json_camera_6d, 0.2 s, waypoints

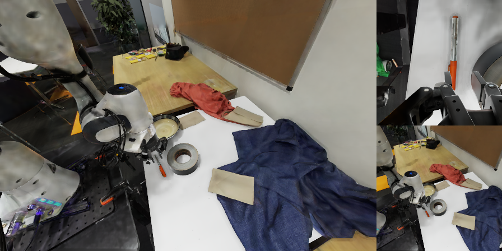R -138 141 610, 10 69 72, 85 -43 30, 32. Camera 603, -10 -70 -71
{"arm": {"position": [-0.138, 0.141, 0.610], "rotation": [-0.516, -0.578, 0.632, 0.851, -0.433, 0.299], "gripper": 0.032}}

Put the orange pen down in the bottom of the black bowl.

{"arm": {"position": [-0.141, 0.139, 0.614], "rotation": [-0.514, -0.579, 0.633, 0.852, -0.430, 0.299], "gripper": 0.033}}
